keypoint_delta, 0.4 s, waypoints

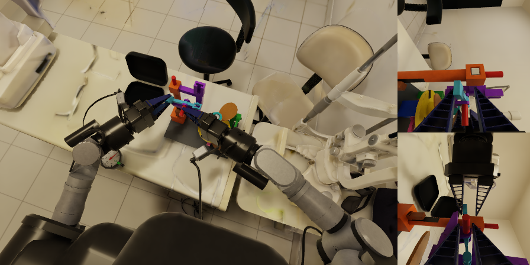R -44 579 274, -84 11 53, -11 -99 3, 23. L -97 577 319, 75 1 66, 2 -100 -1, 34. Camera 786, 0 94 33, 100 0 0

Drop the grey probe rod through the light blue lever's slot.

R533497478500505499499496499 L475500477501505500501496500
